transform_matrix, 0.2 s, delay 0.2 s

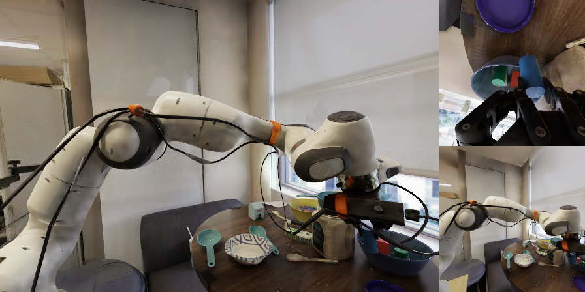R 763 -237 126, 46 10 -88, -39 92 -10, 29. Camera 172 -563 407, 43 90 -8, 90 -43 -2
matrix: -0.797 -0.389 0.462 0.763 -0.389 0.916 0.100 -0.237 -0.462 -0.100 -0.881 0.126; gripper: 0.029

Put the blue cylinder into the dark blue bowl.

matrix: -0.715 -0.521 0.466 0.828 -0.497 0.848 0.184 -0.230 -0.491 -0.100 -0.866 0.112; gripper: 0.000
